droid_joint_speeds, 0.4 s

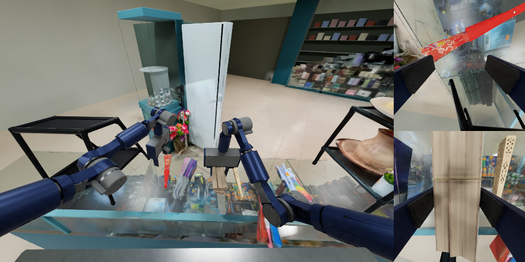R joints -50 109 77 -77 -10 114 20, 541 -111 91, 13 -1 -99, -3 -100 0, 66. L joints -152 -110 122 -32 -12 94 75, 647 204 87, 7 11 -99, -95 31 -3, 85. Torso joints 646. Base. Camera 111 0 658, 82 0 -58, -1 -100 0

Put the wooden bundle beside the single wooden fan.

[-0.21, -0.05, -0.04, 0.12, 0.00, -0.31, 0.03, 0.45, 0.00, 0.00, 0.00, 0.00, 0.00, 0.00, 0.00, 0.00, 0.000, 0.000, 0.000, 0.000]
